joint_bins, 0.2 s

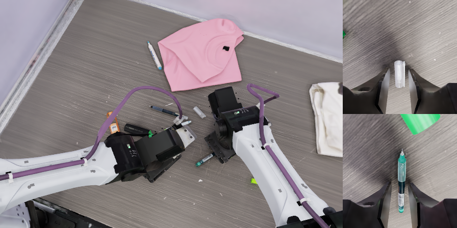R joints 33 123 92 -56 10 70, 338 -79 15, 14 -11 -98, -60 -80 0, 27. L joints -45 99 58 -28 -5 -14, 242 69 16, 30 -18 -94, -51 -86 0, 28. Camera 148 -16 740, 32 12 -94, 34 -94 -1

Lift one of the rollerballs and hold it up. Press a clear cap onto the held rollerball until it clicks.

128 127 127 128 128 127 0 128 128 128 129 128 129 0
